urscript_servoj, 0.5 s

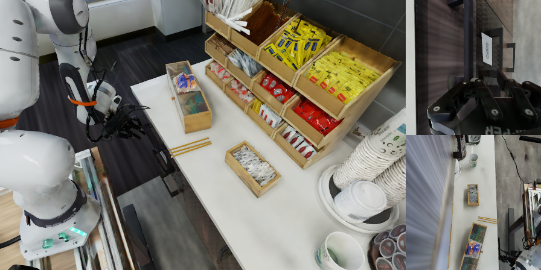R joints 57 45 5 -127 -81 139 51, 281 343 -130, 52 -30 -80, -84 -4 -54, 30. Camera 226 -392 708, 29 55 -78, 88 -47 0
servoj([1.0011, 0.7872, 0.0795, -2.2130, -1.4158, 2.4178, 0.8874])
rq_move(167)

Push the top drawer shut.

servoj([0.9955, 0.8157, 0.0531, -2.1620, -1.4262, 2.3880, 0.8702])
rq_move(169)
